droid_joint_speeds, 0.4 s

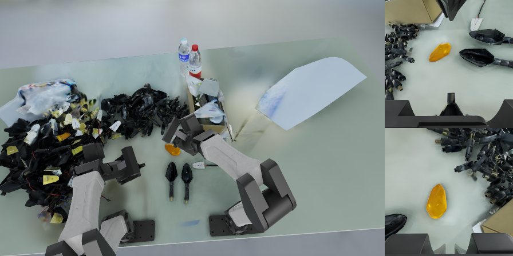R joints 28 82 50 -23 -7 -33, 294 -49 70, 44 37 -82, 84 -49 23, 13. L joints 16 59 34 -46 43 87, 219 178 72, 42 -58 -70, -91 -31 -29, 44. Camera -97 -44 844, 53 -2 -85, -6 -100 -2

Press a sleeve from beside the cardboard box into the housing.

[0.31, 0.84, 0.65, 0.09, 1.32, 1.27, 0.78, 0.01, 0.00, 0.00, -0.01, 0.00, 0.03, 1.00]
